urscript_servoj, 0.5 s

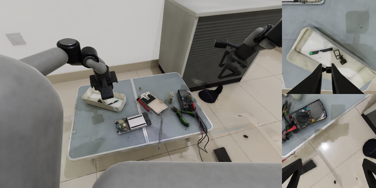R joints -35 60 -20 -106 2 42 -79, 561 -283 176, 15 35 -92, 92 -39 1, 89. L joints -42 55 -40 -99 -31 -45 -82, 490 216 101, 0 1 -100, -33 94 1, 14. Torso joints 80. Base. Camera 63 60 543, 69 1 -72, 1 -100 0
servoj([-0.6160, 1.0446, -0.3514, -1.8443, 0.0348, 0.7342, -1.3731]) # right
rq_move(3) # right
servoj([-0.7380, 0.9652, -0.6896, -1.7311, -0.5389, -0.7893, -1.4385]) # left
rq_move(216) # left
set_torso([0.080])
set_base([0.000, 0.000, 0.0000])

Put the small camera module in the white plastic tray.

servoj([-0.6737, 0.7103, -0.6201, -1.4456, -0.8694, -1.1070, -1.3005]) # left
rq_move(255) # left
set_base([0.000, 0.000, 0.0002])
